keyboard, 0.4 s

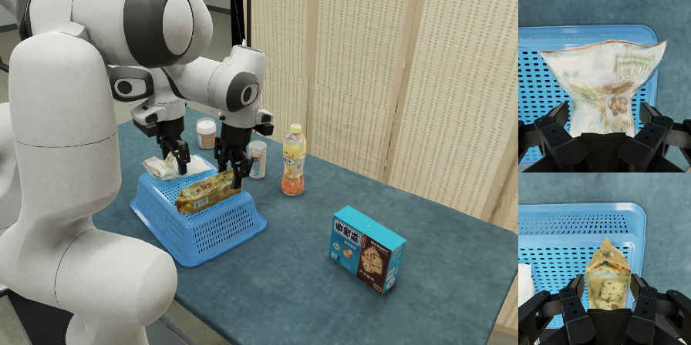R -79 602 878, -17 98 -13, 61 1 -79, 56. L -234 614 960, -1 100 0, -61 0 79, 85. Camera 754, 0 55 83, 100 0 0

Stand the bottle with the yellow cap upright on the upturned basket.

R> d25 r45 w20 i1 e5 l2 x6 L> r49 k3 q3 x1
